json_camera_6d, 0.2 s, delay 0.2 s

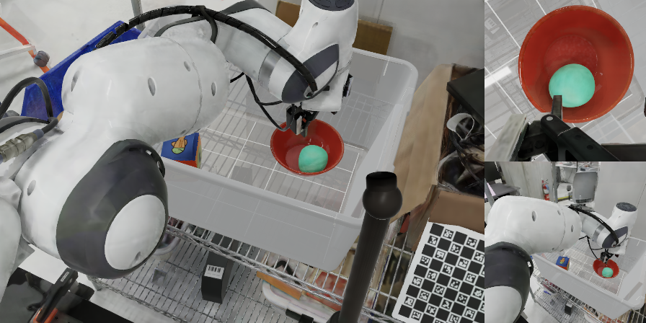R 151 -81 1001, 8 44 89, 78 -58 22, 77. Camera 907, 0 -60 -80
{"arm": {"position": [0.151, -0.081, 1.001], "rotation": [-0.620, -0.680, 0.391, 0.781, -0.584, 0.222], "gripper": 0.077}}

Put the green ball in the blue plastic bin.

{"arm": {"position": [0.149, -0.043, 1.026], "rotation": [-0.550, -0.715, 0.432, 0.833, -0.504, 0.228], "gripper": 0.076}}
